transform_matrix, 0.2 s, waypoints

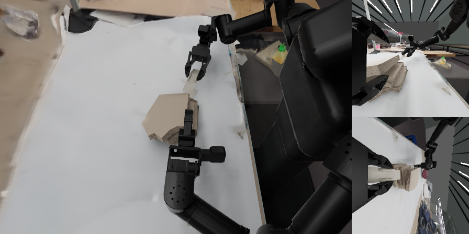R 362 -292 88, 31 92 -26, 95 -32 -2, 40. L 385 -42 135, -9 -95 -31, 2 31 -95, 94. Camera 422 440 894, 1 -54 -84, -100 -1 -1
right matrix: 0.100 0.947 0.305 0.362 0.244 -0.321 0.915 -0.292 0.965 -0.017 -0.263 0.088; gripper: 0.040
left matrix: -0.996 0.019 -0.090 0.385 0.092 0.307 -0.947 -0.042 0.009 -0.952 -0.307 0.135; gripper: 0.094

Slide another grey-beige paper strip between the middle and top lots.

right matrix: 0.082 0.950 0.303 0.367 0.238 -0.314 0.919 -0.284 0.968 -0.004 -0.252 0.090; gripper: 0.000
left matrix: -0.996 0.025 -0.087 0.389 0.090 0.306 -0.948 -0.042 0.003 -0.952 -0.308 0.145
